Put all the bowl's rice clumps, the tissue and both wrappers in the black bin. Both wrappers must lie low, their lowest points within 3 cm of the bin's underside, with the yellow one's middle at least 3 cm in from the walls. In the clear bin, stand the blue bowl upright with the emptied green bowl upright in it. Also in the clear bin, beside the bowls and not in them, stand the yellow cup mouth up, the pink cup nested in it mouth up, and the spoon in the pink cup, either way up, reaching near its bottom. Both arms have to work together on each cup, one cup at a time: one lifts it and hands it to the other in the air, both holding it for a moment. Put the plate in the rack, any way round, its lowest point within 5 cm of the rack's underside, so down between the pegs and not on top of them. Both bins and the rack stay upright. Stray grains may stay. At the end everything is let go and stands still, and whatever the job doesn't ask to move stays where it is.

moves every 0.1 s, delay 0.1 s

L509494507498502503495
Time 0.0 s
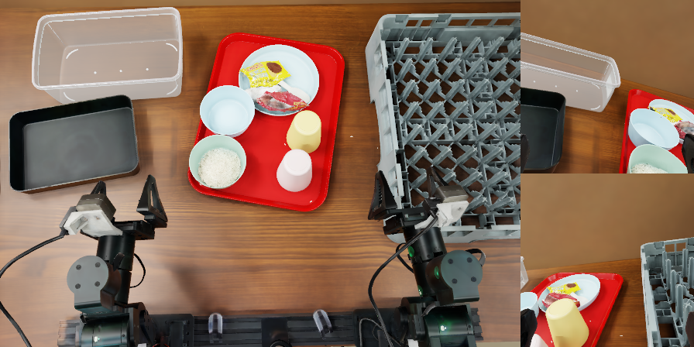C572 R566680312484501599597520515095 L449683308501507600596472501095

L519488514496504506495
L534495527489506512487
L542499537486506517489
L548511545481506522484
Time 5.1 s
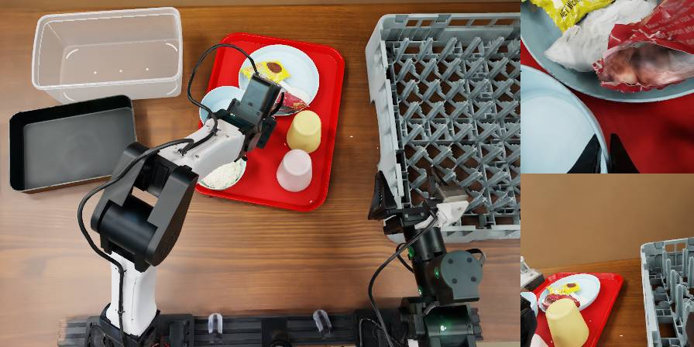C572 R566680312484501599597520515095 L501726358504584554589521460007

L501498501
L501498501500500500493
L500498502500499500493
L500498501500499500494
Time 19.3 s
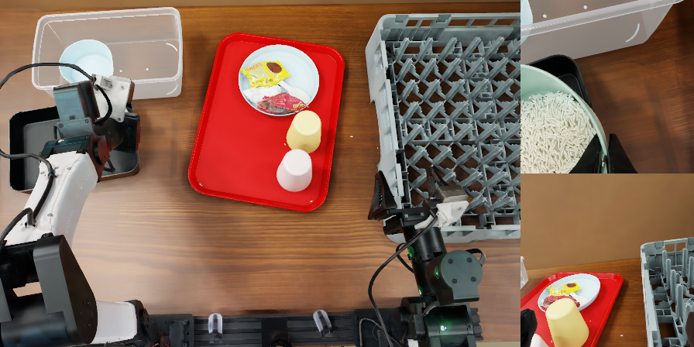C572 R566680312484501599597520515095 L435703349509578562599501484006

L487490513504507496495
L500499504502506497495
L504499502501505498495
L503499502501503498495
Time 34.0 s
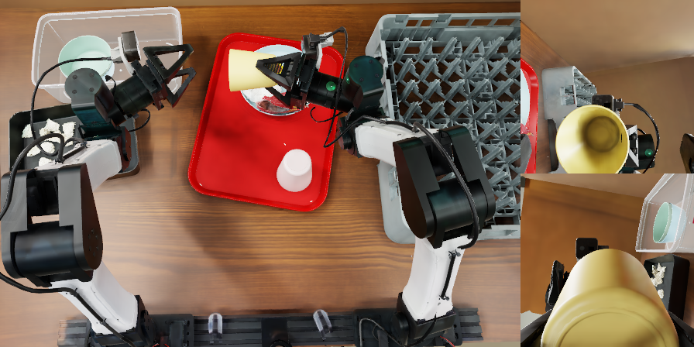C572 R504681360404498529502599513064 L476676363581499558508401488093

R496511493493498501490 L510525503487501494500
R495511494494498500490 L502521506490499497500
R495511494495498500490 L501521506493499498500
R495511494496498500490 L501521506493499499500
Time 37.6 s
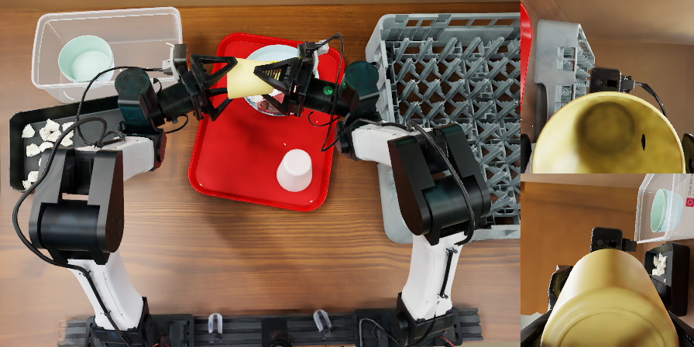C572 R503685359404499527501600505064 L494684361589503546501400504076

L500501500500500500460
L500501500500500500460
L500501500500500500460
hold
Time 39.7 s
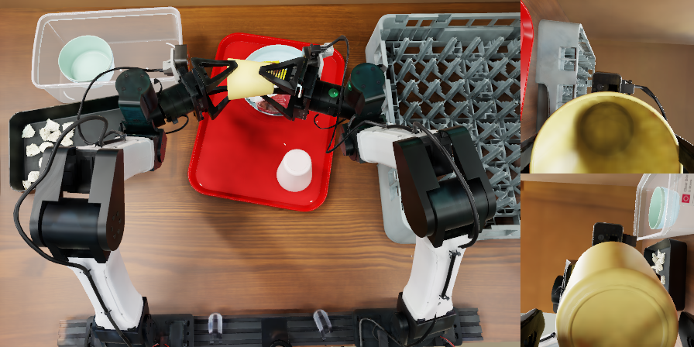C572 R509685356404503528503600500085 L494686362589505545502400507076

R522482473513499478500 L483462514513500515490
R512477478521498475500 L475459516517501520490
R509480478526497468500 L469475518517502525490
R509483480528497463500 L468491520517503528490
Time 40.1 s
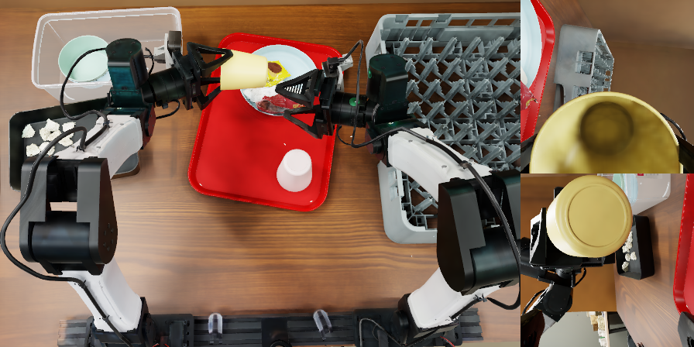C572 R516685345408531523529595491085 L488683366587523543520403513076

R510485478529496458500 L464493523518504533490
R510489478527496455500 L459494529519504538490
R513494479524497453500 L451498535519505543490
R517498480520499452500 L446502537518505547490
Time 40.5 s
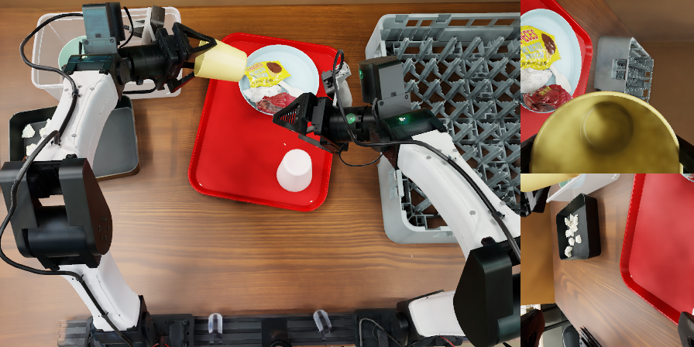C572 R518685331427564522567574506085 L478679371578549539550414507076

R519502482517500452500 L443505538517505550490
R520503485516502452500 L441506537514504551490
R518517497513502451500 L441507535511503550490
R517529509510503451500 L440508533510502549490
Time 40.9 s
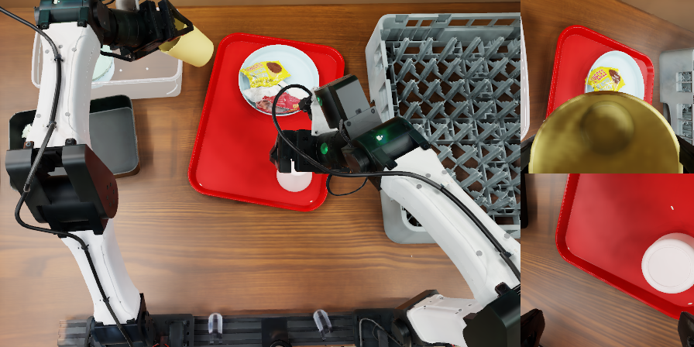C572 R520689319463590524593534517085 L463677382551575543584446495076

R518541518507503463500 L444512530510500545490
R519550517504504474500 L447515527510499542490
R517531512504504486500 L455535524504498535490
R514519503501502490500 L463552525499498529490
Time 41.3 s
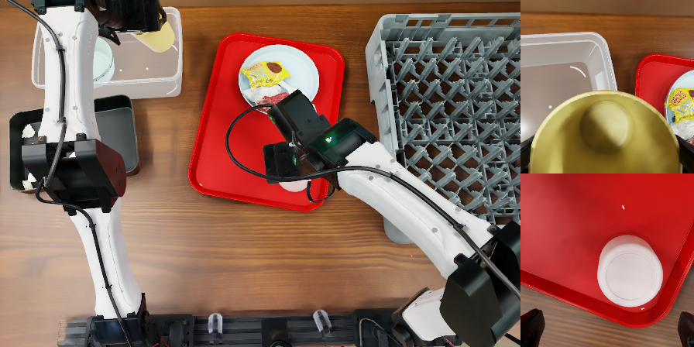C572 R522702323491595528598505517085 L448679391518583553598485490076

R509509501501501493500 L476565519493499520490
R506507501501501495500 L486569516491499512490
R505507501500501496500 L493547511495499507490
R505507500500500496500 L496525508498499504490
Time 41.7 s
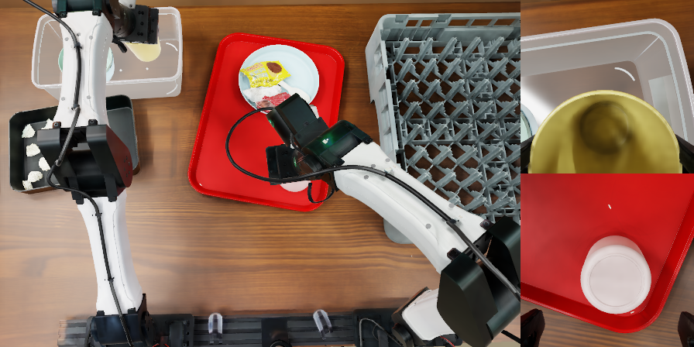C572 R524703323493595530599502516085 L443701396507589546599498490076

R504506499499500497500 L498512501498499503490
R503504499 L499515498496499502490
R501502500 L499514497496499502490
L499513497497499502490
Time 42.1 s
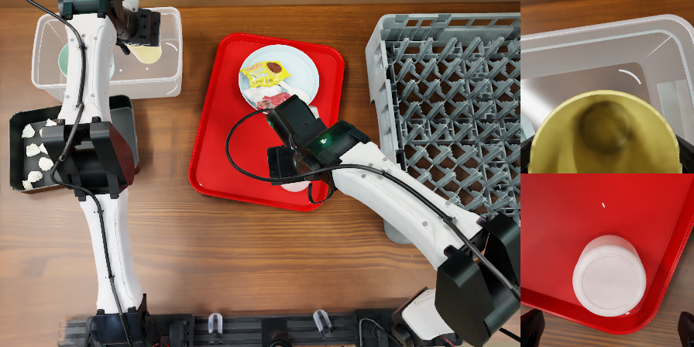C572 R525704323496596529599500515085 L443702397506589546599498490076

L499509497498499502490
L499509497497499502490
L499505497498499502490
L499503498
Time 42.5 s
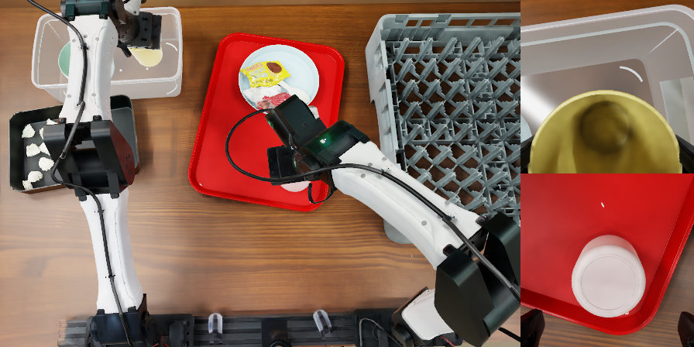C572 R525704323496596529599500515085 L443704397506589545600499490076

L500503498
L500503498
L500502499
L500500500
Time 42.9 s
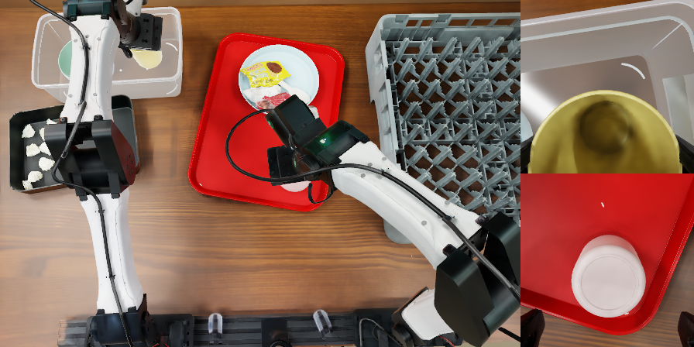C572 R525704323496596529599499516085 L443705396504590544600500490076

hold
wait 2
R499516504 L501497500501500500490
R498532509 L502495501503500500490
R498542510 L502500501
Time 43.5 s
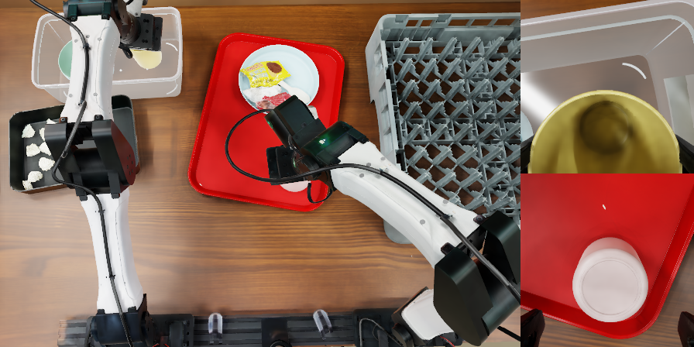C572 R523708325495595530599500516085 L443707397504590544600500491076

R500541508 L501499500
R501524506 L500499500502500500490
R502509504 L500502499500500499490
R500500503 L500496500
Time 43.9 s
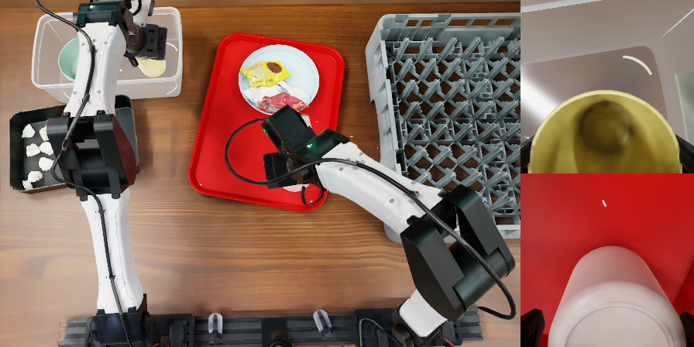C572 R524719326497596528599498517085 L443714396504591542600500490076

R500498504 L500496500
R500498503 L499496500
R499498503 L499496500
R499499502 L499496500
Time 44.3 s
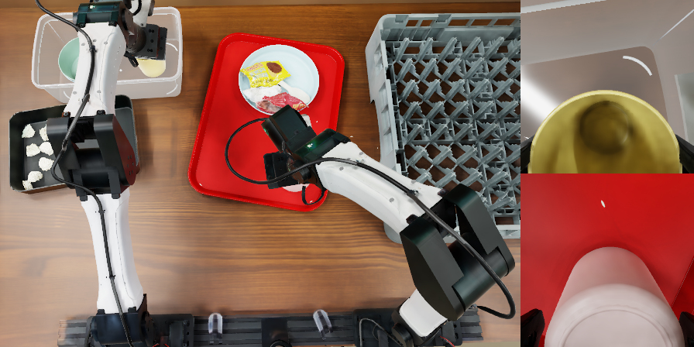C572 R524719326497596528599498517085 L443714396504591542600500490076

L499496500
L499496500
L499496500
L499496500
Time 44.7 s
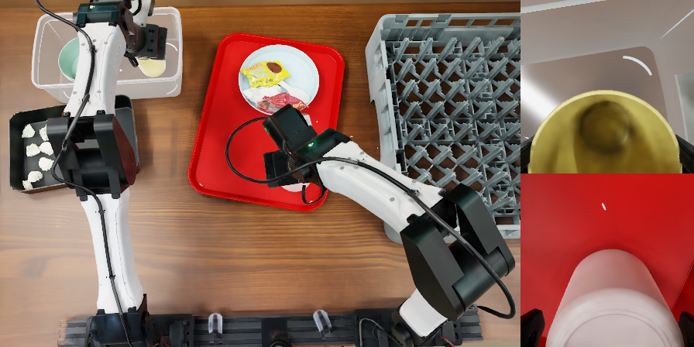C572 R523719327496596529599499517085 L443714396504591542600500490076

L499496500
L499496500
L499496500
L500496500
R501499500501500500460 L500496500501499500514
R500499500501500500460 L500496500501499500514
R496470505504500503460 L500464501505499499512
R492441511507500507460 L500432501510500498500
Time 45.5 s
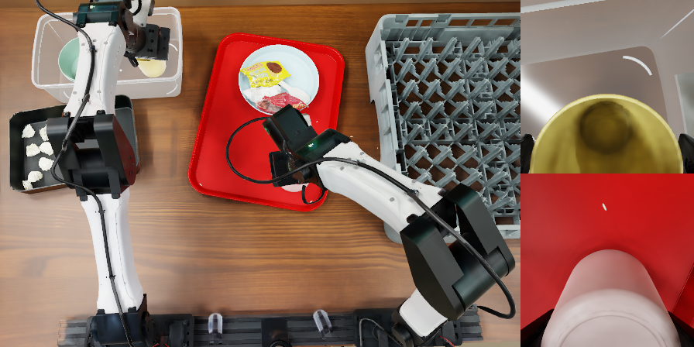C572 R523719327496596528599499517064 L443714396504591541600500490088

R490427508507500520460 L503427489510498484500
R486421508507499534490 L507435476508497471500
R484432507503498542490 L515454465504496459500
R477446509500495546490 L524473464501496454500
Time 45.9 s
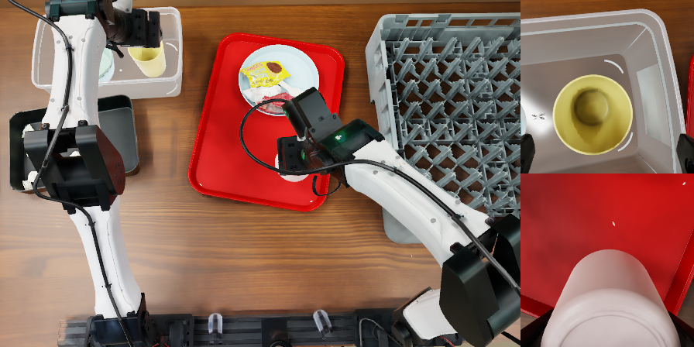C572 R524698329474590534596523513064 L443690389520584550598481493088

R469471514496493548490 L539483463498498450500
R465488515491492548490 L548482462498499448500
R462491518489491549490 L552474461499500447500
R461492519488491550490 L552469459498500446500
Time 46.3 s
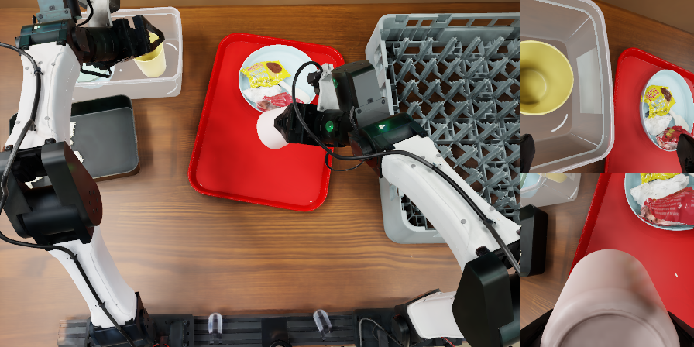C572 R516690342433565537573565519064 L454685379554564555579438495088

R464489517487491549490 L546471459497499447500
R468488513485491547490 L543476458493500449500
R472488511484491542490 L539489460488502453505
R476491511482490537490 L535500465484503457505
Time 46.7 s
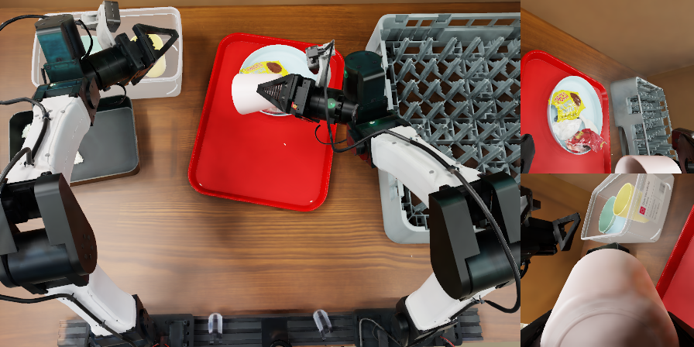C572 R505683354408519535530591529064 L465673370574524563543411484091

R481495510481491529490 L534522473480503462500
R485498511480492522490 L534539480476503465500
R490501506483495513490 L532546488476503473500
R494503500486497507490 L530553495474502480500
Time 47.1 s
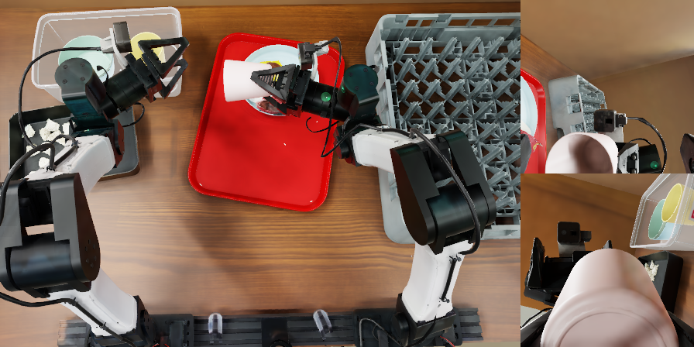C572 R502683357404499529505598520064 L474672364580501560515403482093

R495502498491497503490 L519539498480500488500
R496503499494498502490 L509525501488499493500
R496503500496498501490 L501519502493498497500
R496503500497498501490 L501520502494498498500
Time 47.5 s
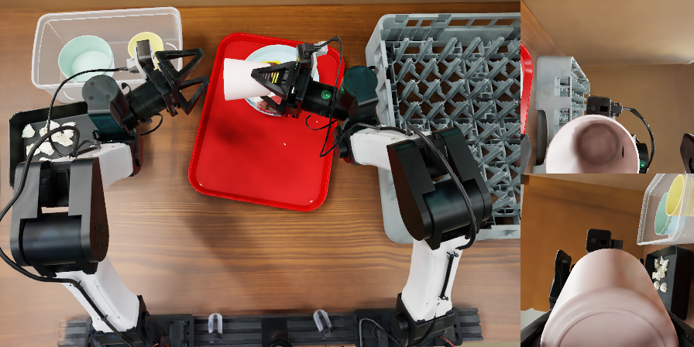C572 R502683357404497528501599512064 L480679363581499558501400496093

R496503500 L501521501494498499500
R496503500 L501521501495499500500
R497501501 L502517500496499500500
R497498501 L502510500
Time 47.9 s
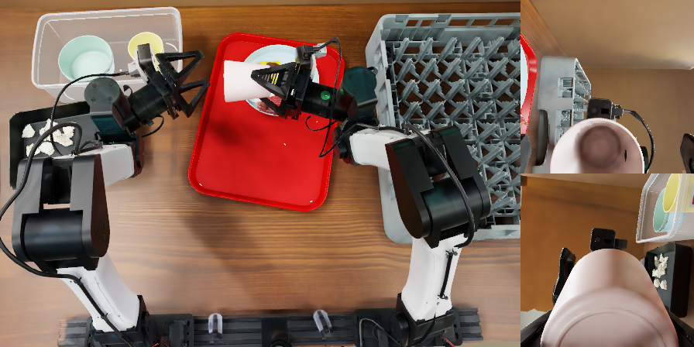C572 R502685357404498527501600509064 L479683363581501559500400501093

R497496501 L502504500
R498496501
R498496501
R498497500
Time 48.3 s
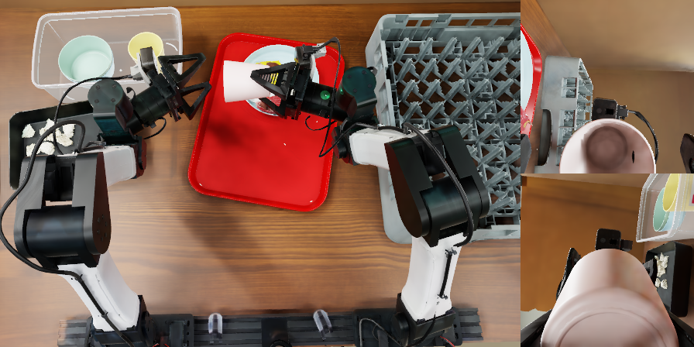C572 R501684357404498527500600509064 L480684363580501560500400501093

R499499500
hold
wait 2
L509500497500503500500
L518500494500505500500
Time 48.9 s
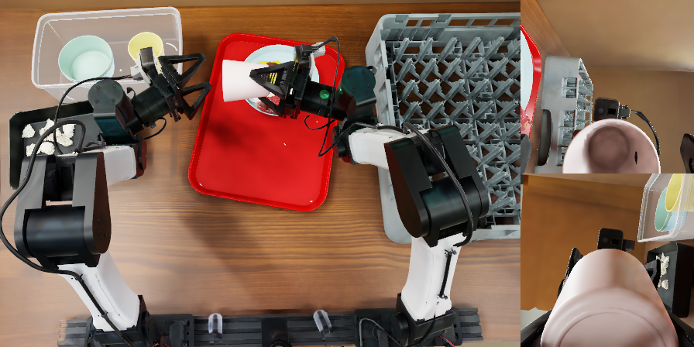C572 R501684357404497527500600510064 L480684363581501559500400501093

L525500491500507500500
L527499490500507500500
L520499492500505500500
L514499494500504500500
